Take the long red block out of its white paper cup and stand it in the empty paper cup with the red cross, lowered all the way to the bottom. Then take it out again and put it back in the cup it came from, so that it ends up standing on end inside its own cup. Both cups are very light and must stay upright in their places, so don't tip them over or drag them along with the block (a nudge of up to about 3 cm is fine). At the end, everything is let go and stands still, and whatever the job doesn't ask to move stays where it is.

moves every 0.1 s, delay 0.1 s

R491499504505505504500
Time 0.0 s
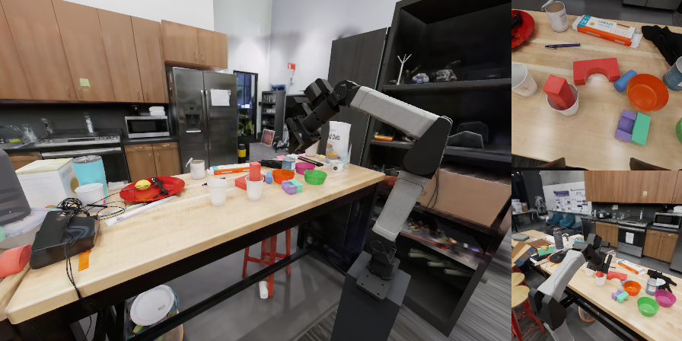C520 R542543423450567554574501567073

R482499508510510507500
R470505507514513510500
R463512506515517512500
R471511508512516510500
R471511509512517511500
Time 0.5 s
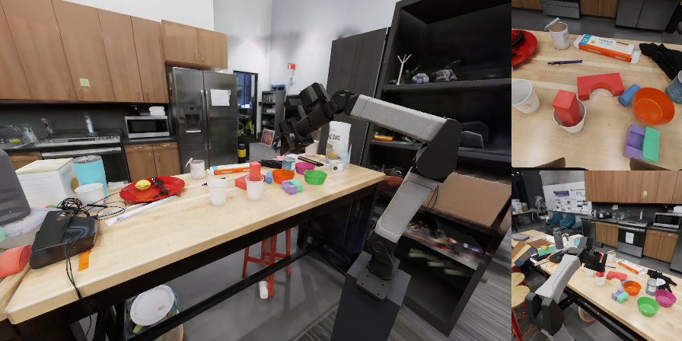C520 R531546421449555566578498563073

R470509509514518512500
R477510507511516510500
R475513502510514509500
R477513505510514509500
R476518504509514508500
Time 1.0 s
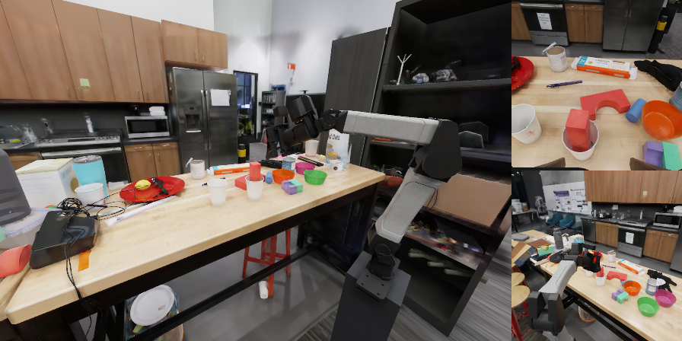C520 R520548421452537580586499552073

R482520503506510504500
R485521504504509502500
R488521504503508501500
R488523501503507500500
R488526499502505499500
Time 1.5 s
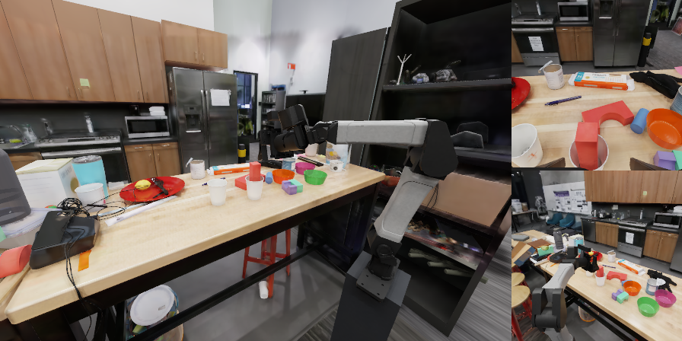C520 R514549420456527586589501545073

R491527500501505498500
R494524501500504498500
R495523500500503497500
R495525499499503496500
R494528498499502495500
